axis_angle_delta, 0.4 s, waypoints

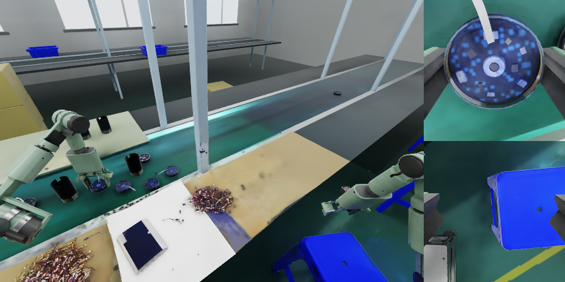R 497 -457 49, 28 -1 -96, 2 -100 1, 75. L 639 491 25, 0 0 -100, 16 -99 0, 62. Base. Camera 102 1 648, 81 0 -58, 0 -100 0

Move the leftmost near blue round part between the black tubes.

right position: 0.0 0.0 0.0
left position: 7.9 2.5 -0.8; rotation: 0.43 -0.90 -0.04 0.1; gripper: 5.8
base: 0.0 0.0 0.0
